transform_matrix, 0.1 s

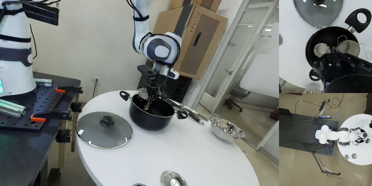R 554 102 117, -2 3 -100, -17 99 3, 9. Camera 278 -511 411, 30 88 -37, 94 -20 28
matrix: -0.985 -0.169 -0.018 0.554 -0.170 0.985 0.029 0.102 0.013 0.032 -0.999 0.117; gripper: 0.009

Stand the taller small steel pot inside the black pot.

matrix: -0.987 -0.161 0.000 0.561 -0.161 0.987 0.006 0.101 -0.001 0.006 -1.000 0.091; gripper: 0.000
